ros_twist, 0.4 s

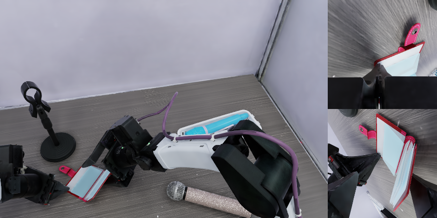R 375 104 65, 40 62 -68, -36 -57 -73, 75. L 373 212 14, 44 -29 -85, 71 -47 53, 0. Camera -41 5 741, 67 -14 -73, -20 -98 1

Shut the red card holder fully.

right_twist: {linear: {x: 0.009, y: 0.009, z: -0.018}, angular: {x: -0.04, y: 0.02, z: 0.00}}
right_gripper: {position: 0.076}
left_twist: {linear: {x: 0.000, y: 0.000, z: 0.000}, angular: {x: 0.00, y: 0.00, z: 0.00}}
left_gripper: {position: 0.000}
